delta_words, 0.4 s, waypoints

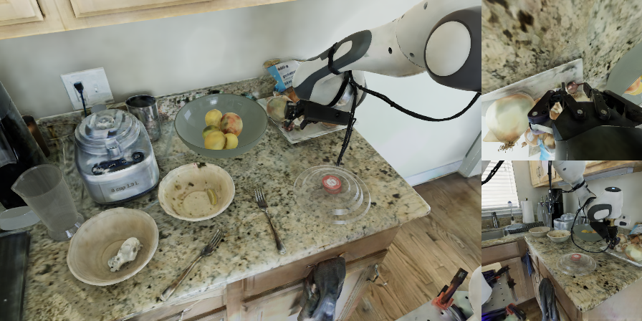R 180 684 878, -31 92 25, -95 -28 -13, 50. Camera 741, 0 69 72, 100 0 0

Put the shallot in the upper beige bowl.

R left 10 down 21 away 19 tipaway 1 cw 1 close 1
